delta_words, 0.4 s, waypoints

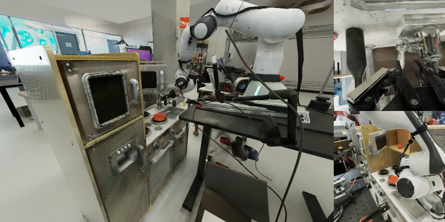R -52 348 1114, -81 51 29, -40 -12 -91, 29. Camera 428, 0 38 92, 100 0 0

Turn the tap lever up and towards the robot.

R left 15 down 12 away 13 tipaway 1 close 6
